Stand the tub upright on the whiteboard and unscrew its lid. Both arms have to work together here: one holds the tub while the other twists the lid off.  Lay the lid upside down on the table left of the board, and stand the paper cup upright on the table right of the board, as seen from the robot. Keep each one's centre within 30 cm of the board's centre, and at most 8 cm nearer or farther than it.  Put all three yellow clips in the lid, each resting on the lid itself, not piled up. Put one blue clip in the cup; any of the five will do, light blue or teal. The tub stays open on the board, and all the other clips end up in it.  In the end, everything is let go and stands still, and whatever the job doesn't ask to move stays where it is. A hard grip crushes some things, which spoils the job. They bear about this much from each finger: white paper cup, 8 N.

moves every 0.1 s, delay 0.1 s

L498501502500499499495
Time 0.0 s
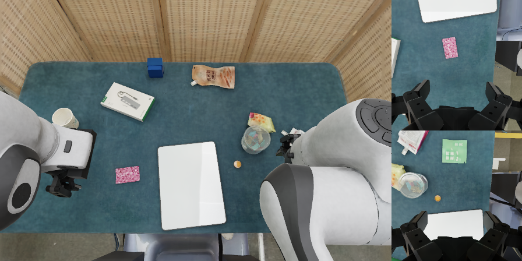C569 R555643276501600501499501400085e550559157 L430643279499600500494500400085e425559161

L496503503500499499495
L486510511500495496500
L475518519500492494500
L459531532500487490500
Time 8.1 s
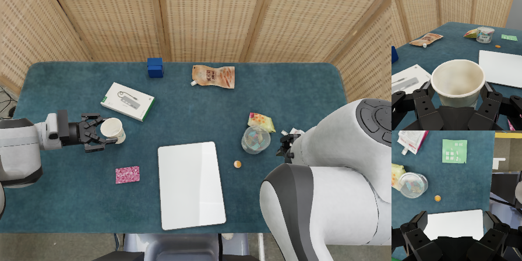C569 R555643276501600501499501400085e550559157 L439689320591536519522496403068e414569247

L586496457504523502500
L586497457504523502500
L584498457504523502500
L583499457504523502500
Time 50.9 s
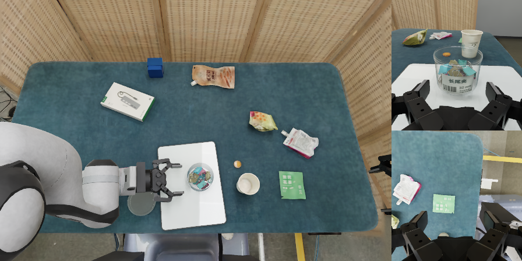C569 R613643265500600500504500400085e543554171 L494705282596527508508499400085e425571251

L528509505
L525508505
L521507505
L518507504
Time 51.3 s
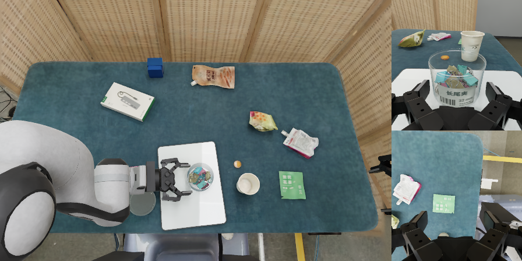C569 R613643265500600500504500400085e543554171 L500705283596527508508500400085e428572252

L514508504
L512508503
L510508503
L509508503
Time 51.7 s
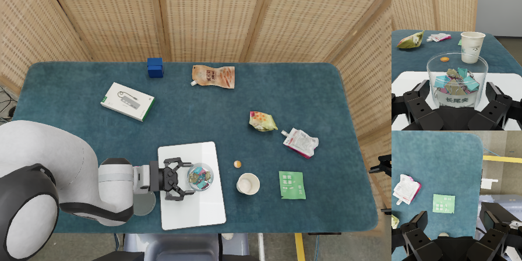C569 R613643265500600500504500400085e543554171 L502704283596527508508500400085e429572252

L508508503
L508508503
L507508502500500500475
L505506501500500500475
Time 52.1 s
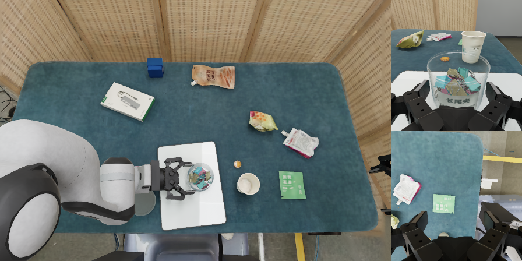C569 R613643265500600500504500400085e543554171 L503705284596527508508500400082e429572253

L503505500500500501478
L501505500500500501478
L501505499500500501478
L500505499
L500505499
L500505499
L500505499
L500505499
L500505499
L500505499
L500505499
L500505499
L500505499
L500505499
L500505499
L500504499
L500503499
L500499499
L500495499
L500489499
L500482499
L499477499499500501490
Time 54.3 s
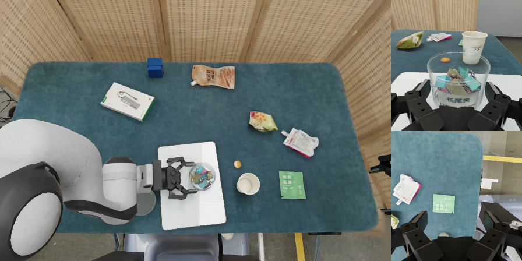C569 R613643265500600500504500400085e543554171 L504705284596527508508500400082e429572253

L499472499497500500490
L498471497490499500490
L498472494484499499490
L499476492474499499490
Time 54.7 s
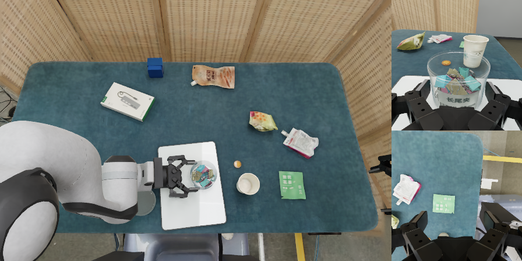C569 R613643265500600500504500400085e543554171 L505701285596528507509494401082e430570250

L499480489466499499490
L502483491460499500490
L505484495457498500490
L508484501456497501490
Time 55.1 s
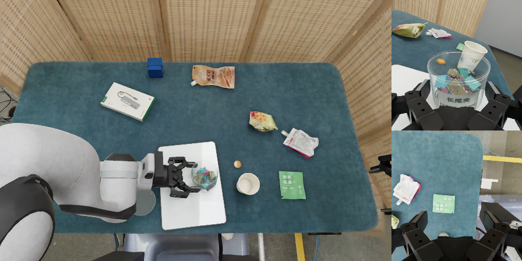C569 R613643265500600500504500400085e543554171 L506699283596528500512459409082e430569249

L511484504455497502490
L510486505456496502490
L509489504457496503490
L505492503459494503490
